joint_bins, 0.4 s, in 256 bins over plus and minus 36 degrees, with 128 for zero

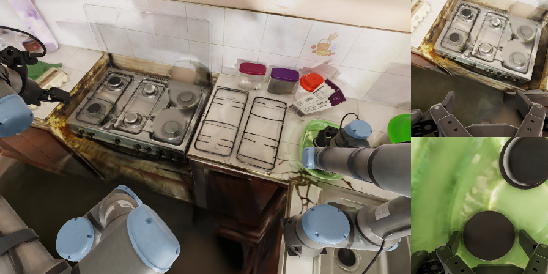R joints -98 -90 -149 -26 91 -14, 303 -555 13, 8 1 -100, 10 -100 0, 87. L joints -46 -53 -110 -85 71 40, 368 442 435, 48 1 -88, 0 -100 -1, 88. Camera -139 -22 956, 55 -1 -83, -5 -100 -2

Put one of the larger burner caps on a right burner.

128 128 128 128 128 128 182 128 128 128 128 128 128 255
